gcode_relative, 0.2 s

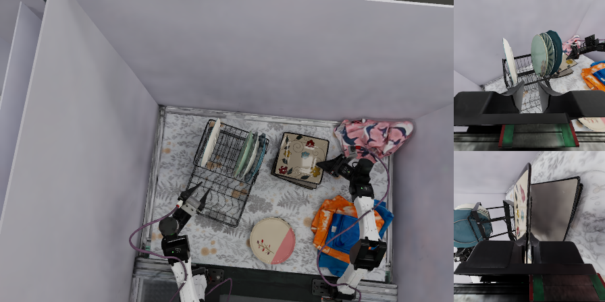R 558 -180 114, 53 71 -46, -10 -49 -87, 6. L 394 308 383, 86 -50 -8, -51 -86 0, 33. Camera 364 219 1533, 15 2 -99, 10 -100 0

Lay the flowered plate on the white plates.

T1 G91 G1 X-0.2 Y0.1 Z-0.4 A0.0 B0.0 C0.0 S0.0
T2 G91 G1 X28.2 Y25.7 Z1.5 A-3.4 B4.2 C3.8 S31.5
